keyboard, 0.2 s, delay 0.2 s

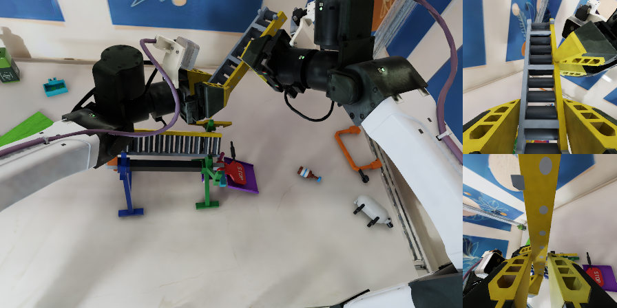R 81 366 435, -58 50 64, 70 71 8, 20. L 25 415 417, 87 9 49, 48 -35 -80, 54. Camera 699, 10 84 54, 99 -12 0

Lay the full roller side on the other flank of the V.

R> d1 x15 L> x12
